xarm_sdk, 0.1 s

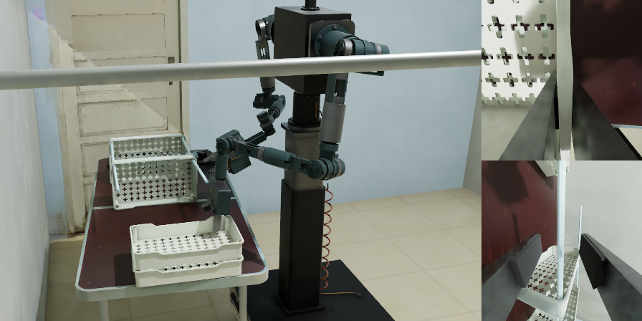R 406 -69 196, 92 20 -33, 34 -1 94, 42. L 448 215 84, 10 4 -99, -4 -100 -4, 3. Base. Camera 838 1884 945, -26 -90 -34, -96 27 0
right.set_servo_cartesian([406.0, -68.8, 196.5, 109.4, -4.3, 100.7])
right.set_gripper_position(449)
left.set_servo_cartesian([448.0, 214.6, 84.2, -177.6, -5.8, -2.6])
left.set_gripper_position(30)
base.move(0.0, 0.0, 0.0)

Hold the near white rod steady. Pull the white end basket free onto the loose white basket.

right.set_servo_cartesian([405.9, -68.8, 196.2, 109.4, -4.3, 100.7])
right.set_gripper_position(445)
left.set_servo_cartesian([447.8, 214.5, 82.8, -177.9, -5.8, -2.8])
left.set_gripper_position(0)
